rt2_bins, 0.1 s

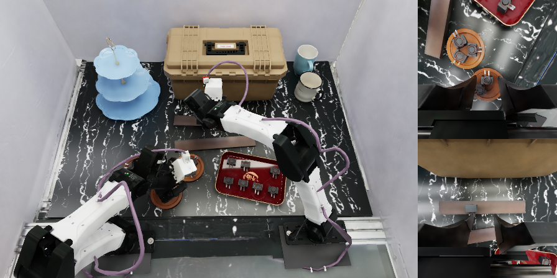R 418 4 86, 74 -11 -66, -9 -99 7, 51. L 165 144 56, 24 -59 -77, -94 -35 -3, 54. Camera -164 50 946, 49 -3 -87, -5 -100 0

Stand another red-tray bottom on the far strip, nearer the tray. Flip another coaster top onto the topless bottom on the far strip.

0 118 121 126 128 128 127 110 128 128 128 128 128 128 101
